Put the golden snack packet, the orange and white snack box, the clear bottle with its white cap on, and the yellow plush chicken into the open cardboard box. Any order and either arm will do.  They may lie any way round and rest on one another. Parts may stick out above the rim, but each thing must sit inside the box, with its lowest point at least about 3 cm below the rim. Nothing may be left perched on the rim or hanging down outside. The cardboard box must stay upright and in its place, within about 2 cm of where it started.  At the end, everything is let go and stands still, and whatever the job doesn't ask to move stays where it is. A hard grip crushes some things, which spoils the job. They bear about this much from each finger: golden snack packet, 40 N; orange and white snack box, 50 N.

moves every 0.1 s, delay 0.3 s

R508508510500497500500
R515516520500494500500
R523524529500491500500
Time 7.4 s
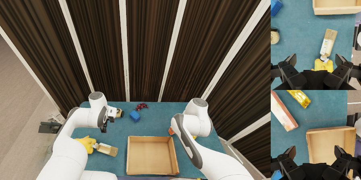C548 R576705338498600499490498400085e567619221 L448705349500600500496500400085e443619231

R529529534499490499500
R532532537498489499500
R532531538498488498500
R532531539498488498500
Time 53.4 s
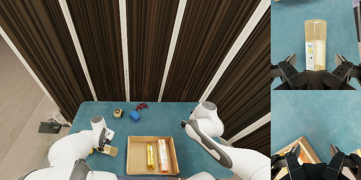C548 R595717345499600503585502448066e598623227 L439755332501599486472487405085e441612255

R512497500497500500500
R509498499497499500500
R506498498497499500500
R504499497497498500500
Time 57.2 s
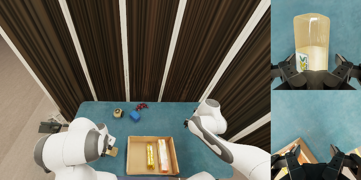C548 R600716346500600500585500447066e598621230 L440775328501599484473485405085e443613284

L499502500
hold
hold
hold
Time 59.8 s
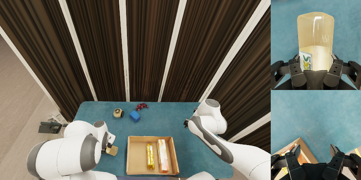C548 R600716346500600500585500447066e598621230 L441767331502599484470485406057e442612274

L525450508502511503490
L534456507502517503490
L541466500502521503490
L543475494502524502490
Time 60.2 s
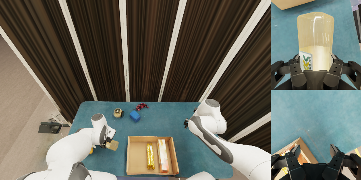C548 R600716346500600500585500447066e598621230 L444750335504599487466489406057e440612252

L544482489502525501490
L544487487501526500490
L543490484501526500490
L542493482502526500490
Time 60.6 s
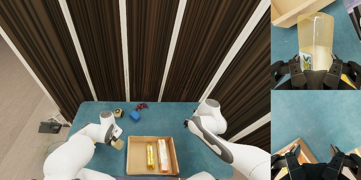C548 R600716346500600500585500447066e598621230 L455743337500599489450491414057e438614246

L527493486502518500490
L527494485502517500490
L529494484503519499490
L522494487503515499490
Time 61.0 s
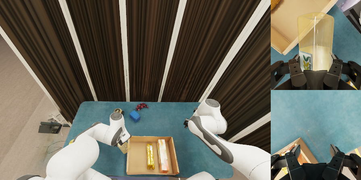C548 R600716346500600500585500447066e598621230 L471742332498600490426492433057e436614246

L527494485503517498490
L530495483504520498490
L523495487504515498490
L526495484504517498490
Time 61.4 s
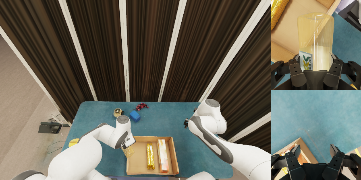C548 R600716346500600500585500447066e598621230 L480742328498600490415493448057e434614246

L529496482504519498490
L522495487504515498490
L525495488503515498490
L524496491503515498490
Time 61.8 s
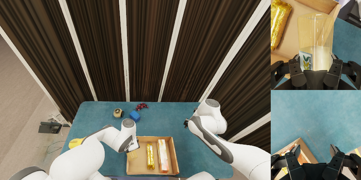C548 R600716346500600500585500447066e598621230 L488742323498600492407495464057e432614247

L525496492503515498490
L519497496503510499490
L518497498502509499490
L517496500502508499490
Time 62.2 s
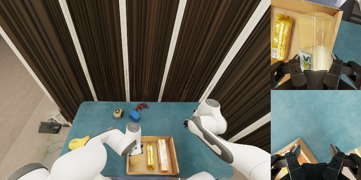C548 R600716346500600500585500447066e598621230 L496742318499600493402497480057e431614248

L517495501501508499490
L517495502501507499490
L516495503501506499490
L515495503502505500490
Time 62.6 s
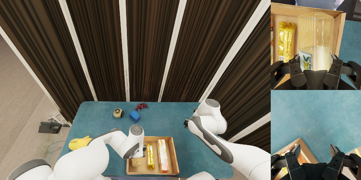C548 R600716346500600500585500447066e598621230 L500743315499600494400499490057e431614250

L515495502502505500490
L515495502502505500490
L512495503502504499490
L509494504
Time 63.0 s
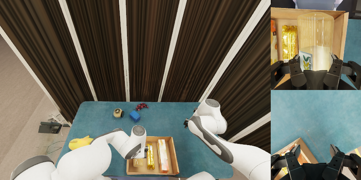C548 R600716346500600500585500447066e598621230 L503743315500600494400499496057e433613252

L506494505
L505494505
L505494505
L505494505
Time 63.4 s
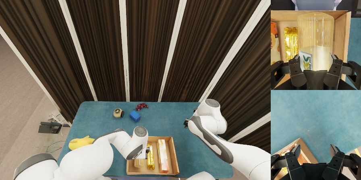C548 R600716346500600500585500447066e598621230 L506744314500600494400500501057e434613253

L504494504
L503496503
L500498502
L498499501
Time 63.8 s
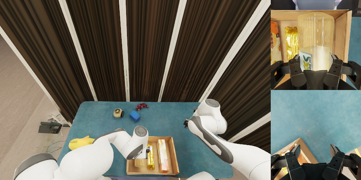C548 R600716346500600500585500447066e598621230 L507743315500600495400500501057e434613253

L497500501
L498500500
hold
hold
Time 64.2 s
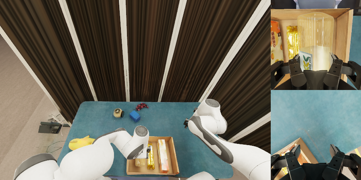C548 R600716346500600500585500447066e598621230 L507742315501600496400501502057e434613253

hold
L499515498
L498530498
L498540498
L498549498
L499552498
